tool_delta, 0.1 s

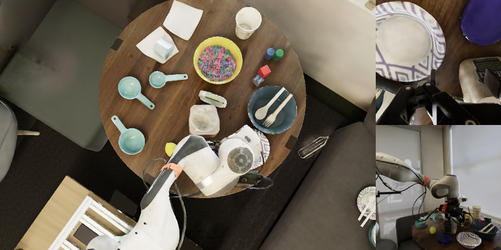R 128 1378 135, -2 98 22, -100 -3 3, 69. Camera 1481, 0 99 14, 100 0 0

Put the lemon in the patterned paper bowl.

R528546501501508485501
